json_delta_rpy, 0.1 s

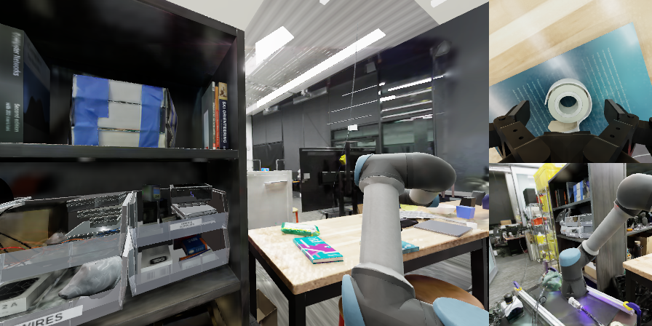R 421 -654 51, 0 -1 -100, -58 -81 1, 85. Camera -71 473 459, 89 -45 2, -45 -89 -1

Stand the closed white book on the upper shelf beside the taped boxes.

{"arm": {"position": {"x": 7.2, "y": 12.4, "z": 12.3}, "rotation": {"roll": 0.0, "pitch": -0.1, "yaw": -3.6}}}
